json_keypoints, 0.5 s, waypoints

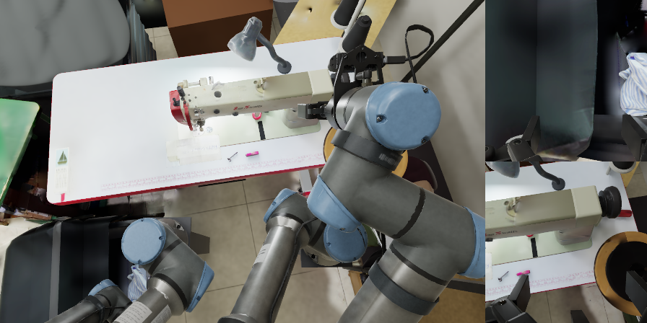R 264 -187 420, 48 -1 -88, 1 -100 1, 88. L -243 505 -139, 31 53 -79, 12 -84 -52, 76. Camera -26 -7 986, 29 1 -96, -1 -100 -1
{"right": {"points": [205.5, -186.3, 524.6, 263.2, -133.5, 418.9, 263.9, -241.1, 420.3]}, "left": {"points": [-279.7, 441.0, -44.2, -237.2, 464.4, -164.0, -248.4, 545.4, -113.7]}}

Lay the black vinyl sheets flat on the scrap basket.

{"left": {"points": [-265.5, 492.4, -90.9, -223.3, 516.2, -210.7, -234.3, 596.7, -160.4]}}
